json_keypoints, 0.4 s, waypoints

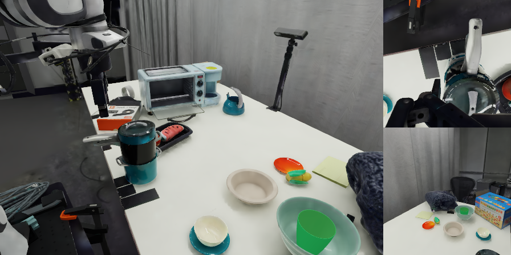R 289 198 256, 0 -1 -100, 18 98 -1, 88. Camera 237 -435 519, 40 78 -47, 89 -45 0
{"arm": {"points": [288.2, 198.4, 376.1, 278.9, 144.7, 256.4, 298.7, 250.7, 255.8]}}

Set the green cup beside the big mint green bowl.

{"arm": {"points": [350.2, 44.8, 379.6, 340.0, -8.9, 259.8, 361.8, 96.9, 259.3]}}
